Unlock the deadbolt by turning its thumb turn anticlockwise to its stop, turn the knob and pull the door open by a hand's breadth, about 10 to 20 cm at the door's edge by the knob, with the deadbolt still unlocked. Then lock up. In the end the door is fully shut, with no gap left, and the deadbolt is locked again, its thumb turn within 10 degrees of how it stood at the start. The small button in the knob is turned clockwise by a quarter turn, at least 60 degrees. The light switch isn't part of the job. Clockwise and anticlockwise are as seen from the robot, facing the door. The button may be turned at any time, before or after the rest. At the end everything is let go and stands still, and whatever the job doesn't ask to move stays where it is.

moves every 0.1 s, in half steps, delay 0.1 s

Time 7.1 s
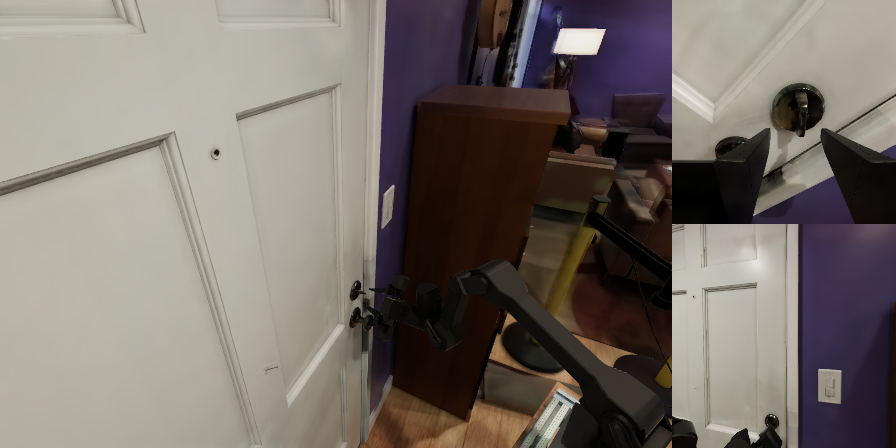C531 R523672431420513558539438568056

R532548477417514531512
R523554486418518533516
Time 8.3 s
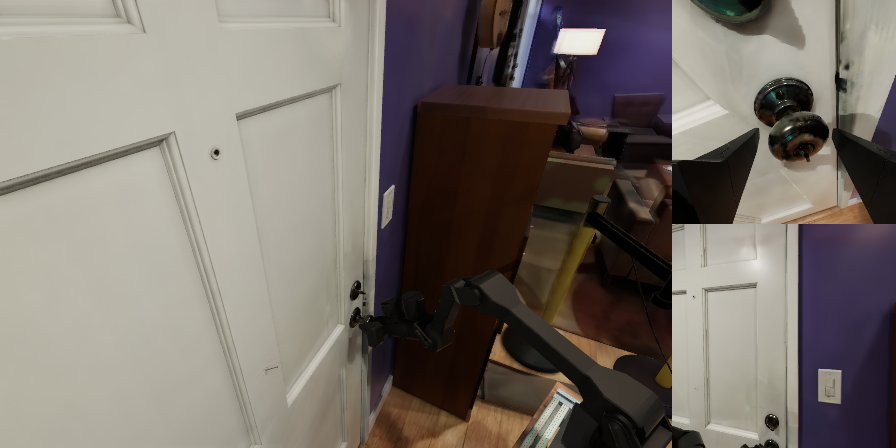C531 R520698433424540552564531570066

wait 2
R502502499500500500495
R502502499500500500495
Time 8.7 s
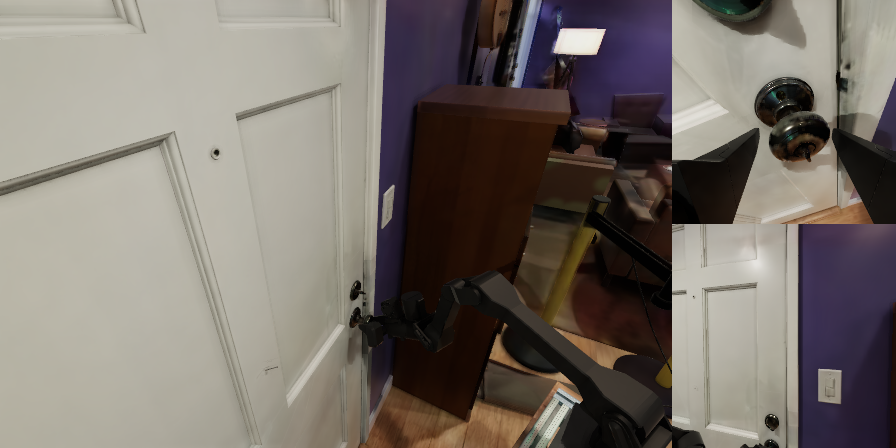C531 R520698433424540552564531570061

R504502501500500500492
R502502499500500500492
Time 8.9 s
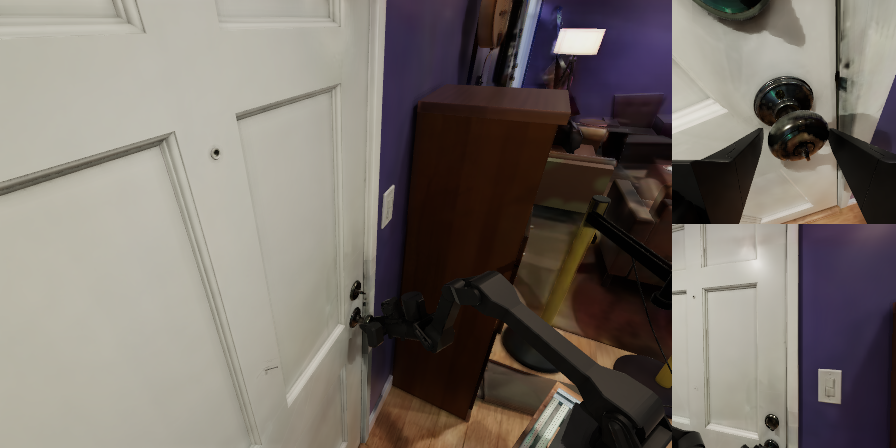C531 R520698433424540552564531570057

R502502499500500500492
R499500498500500500492
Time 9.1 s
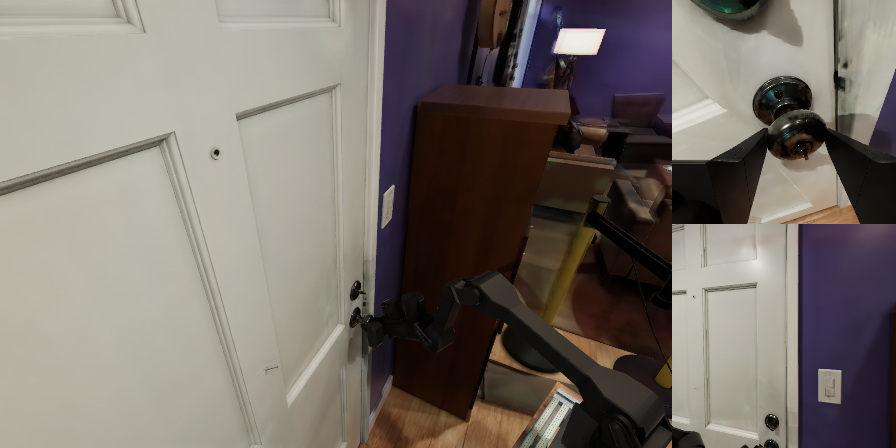C531 R520698433424540552564531570050

R499502498500500500495
R500502500500500500492
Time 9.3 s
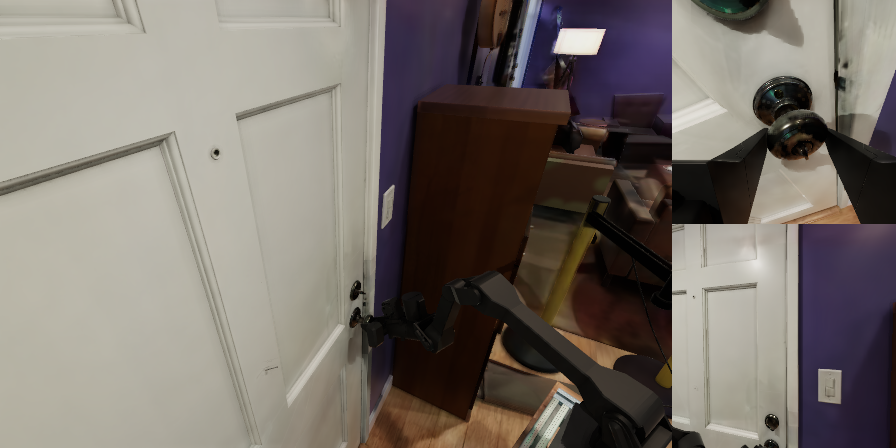C531 R520698433424540552564531570048

R500500500500500500492
R500500500500500500495
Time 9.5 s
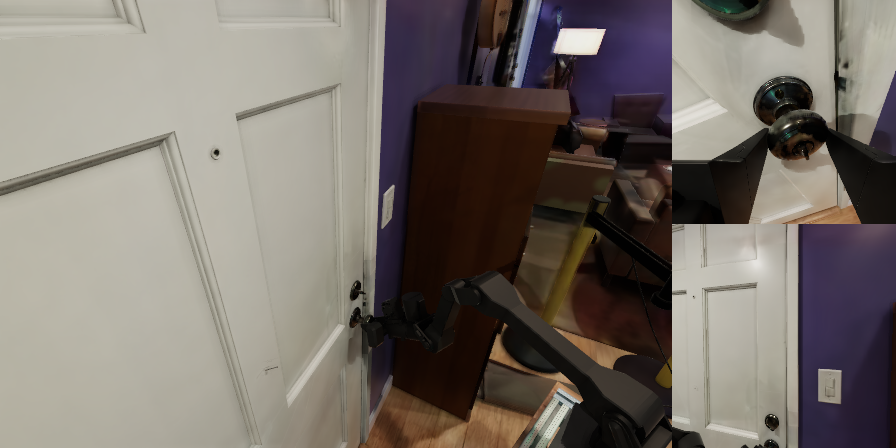C531 R520698433424540552564531570048

R500500500500500500506
R501500502515500489500
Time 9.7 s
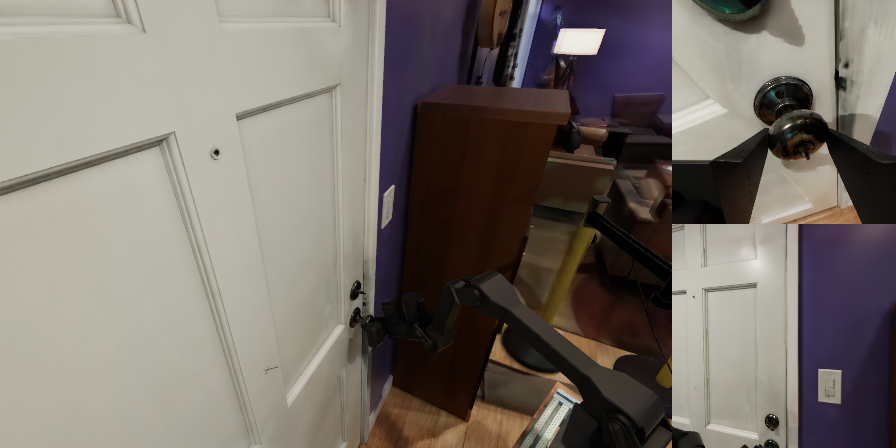C531 R520698433424540552564531570048

R501500502529500478500
R503500501547500462500
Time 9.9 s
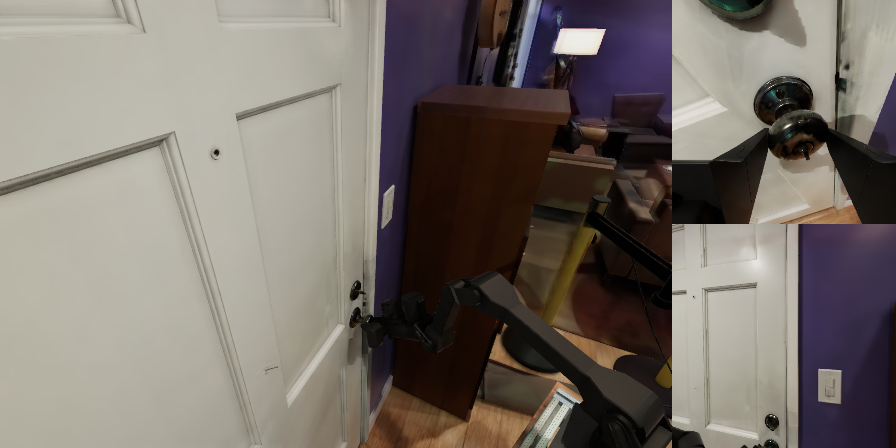C531 R520698433427540555566520573048

R503500501556500451500
R503500503557500442500
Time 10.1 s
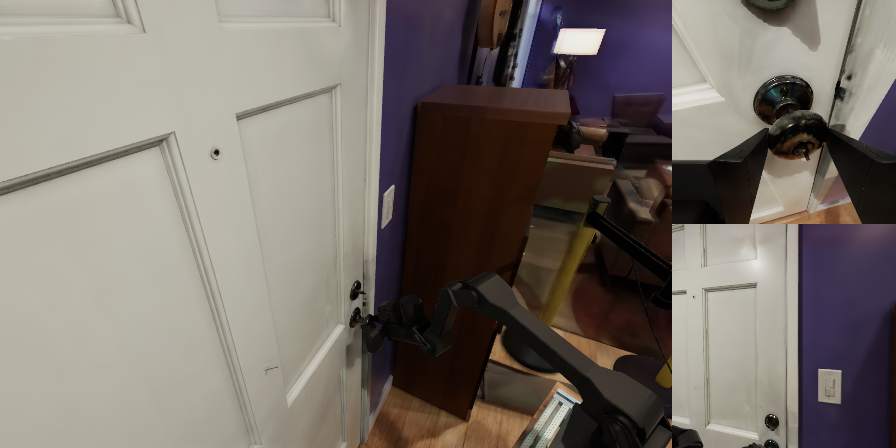C531 R521698433433540563567495574048

R503500501554500440500
R503500503545500444500
